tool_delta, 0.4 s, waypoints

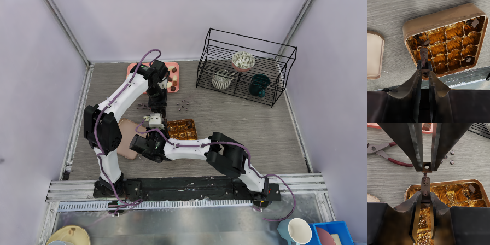R -100 828 407, 11 25 96, 98 -17 -7, 14. L -103 788 446, 19 98 4, 98 -19 -6, 12. Camera 939, -1 89 45, 100 1 0

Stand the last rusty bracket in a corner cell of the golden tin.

R500500500500500500486 L498498508501498500488
